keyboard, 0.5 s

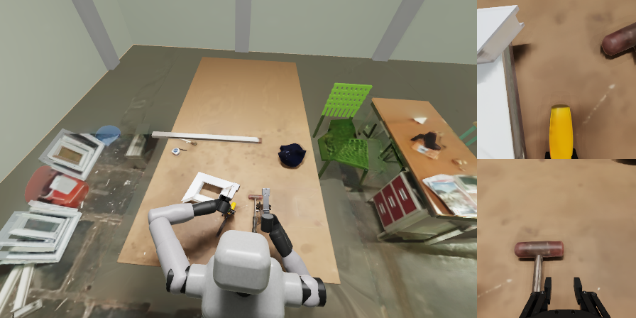R 177 1144 544, 5 70 71, 100 1 -7, 29. L -30 1206 516, 10 97 23, 91 0 -42, 25. Camera 1221, 2 79 62, 100 -2 0

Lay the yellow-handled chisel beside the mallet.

R> d12 s1 L> r8 x25
